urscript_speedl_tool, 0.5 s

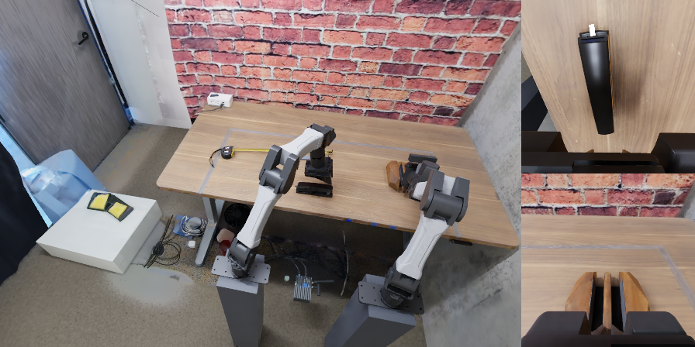R 625 893 813, 21 37 90, 98 -2 -22, 8. L 286 850 768, 21 98 0, 26 -5 96, 36. Camera 946, 0 73 68, 100 0 0

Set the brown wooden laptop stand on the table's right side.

speedl(in_tool([0.001, 0.001, -0.001, 0.00, 0.00, 0.00]), a=5) # right
rq_move(255) # right
speedl(in_tool([-0.002, 0.000, 0.000, 0.00, 0.00, 0.00]), a=5) # left
rq_move(132) # left
